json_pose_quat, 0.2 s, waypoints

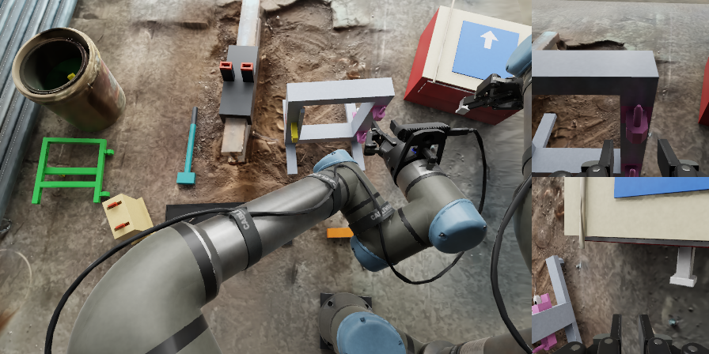R 581 -536 172, 15 45 -88, -19 -86 -48, 17. L 466 -284 237, 83 10 -54, 13 -99 2, 39. Camera 159 -57 831, 27 6 -96, 8 -100 -4
{"right": {"position": [0.581, -0.536, 0.172], "rotation": [0.241, -0.963, 0.112, -0.052], "gripper": 0.017}, "left": {"position": [0.466, -0.284, 0.237], "rotation": [0.025, -0.876, -0.062, -0.478], "gripper": 0.039}}

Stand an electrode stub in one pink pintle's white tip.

{"right": {"position": [0.589, -0.474, 0.213], "rotation": [0.256, -0.961, 0.066, -0.083]}, "left": {"position": [0.440, -0.245, 0.245], "rotation": [-0.014, -0.883, -0.140, -0.448], "gripper": 0.040}}
